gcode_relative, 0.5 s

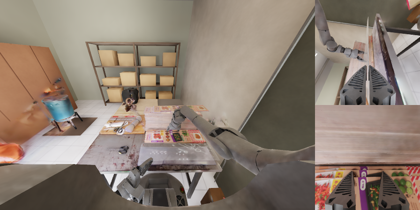R 437 -146 64, 46 -1 -89, -2 -100 0, 103. L 133 60 75, 77 -63 -8, -12 -1 -99, 8. Base. Camera -238 23 718, 88 -1 -47, -1 -100 1

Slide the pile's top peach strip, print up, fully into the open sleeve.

T1 G91 G1 X8.2 Y0.1 Z0.1 A0.1 B-0.5 C-0.1 S102.7
T2 G91 G1 X0.0 Y0.0 Z0.0 A0.0 B0.0 C0.0 S0.0
